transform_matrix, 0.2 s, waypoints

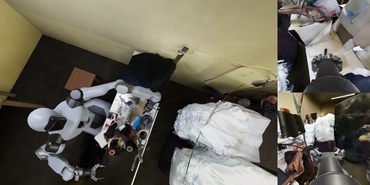R 413 -331 242, 92 26 -29, 26 -97 -2, 90. L 572 311 24, -14 -48 -87, -96 29 0, 41. Camera 532 215 1549, -7 17 -98, 94 35 0
right matrix: 0.288 0.260 0.922 0.413 0.056 -0.965 0.255 -0.331 0.956 -0.022 -0.292 0.242; gripper: 0.090
left matrix: -0.257 -0.956 -0.142 0.572 -0.829 0.294 -0.476 0.311 0.497 -0.004 -0.868 0.024; gripper: 0.041

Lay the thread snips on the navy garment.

left matrix: -0.267 -0.952 -0.152 0.570 -0.833 0.307 -0.461 0.309 0.485 0.004 -0.874 0.021; gripper: 0.040
